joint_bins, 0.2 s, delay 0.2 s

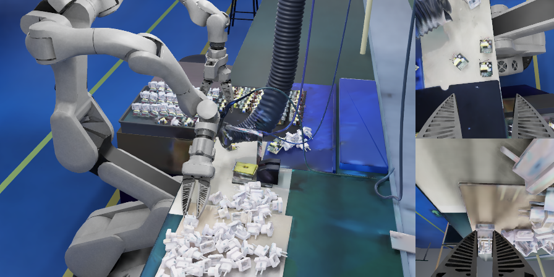R joints 10 7 -152 -73 40 -70 60, 491 -326 35, 0 -76 -64, 100 -1 1, 31. L joints -29 67 127 -117 -21 37 -64, 453 264 114, 0 -9 -100, -99 11 -1, 119. Camera 820 -1704 1066, -17 86 -48, 98 20 0

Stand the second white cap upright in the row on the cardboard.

128 128 128 128 128 128 129 95 128 128 128 128 128 128 128 254
